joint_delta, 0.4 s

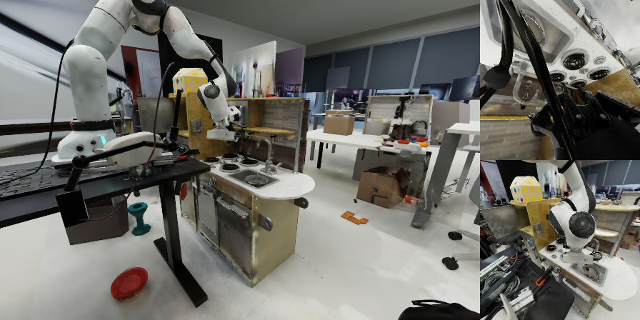R joints 7 34 -27 -126 104 136 -143, 571 -120 188, 55 37 -75, -57 82 -1, 32. Camera -49 -955 404, 60 74 -29, 78 -63 0

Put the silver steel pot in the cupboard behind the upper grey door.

R455637515602567474483499
